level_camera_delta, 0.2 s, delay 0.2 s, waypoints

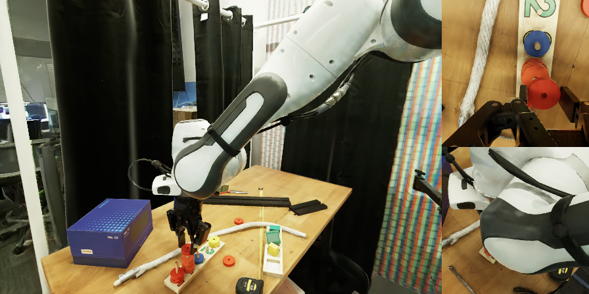R -97 402 502, -5 100 1, 82 5 -57, 36. Camera 495, 0 24 97, 100 2 0

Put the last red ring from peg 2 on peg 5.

R478500474503500503489
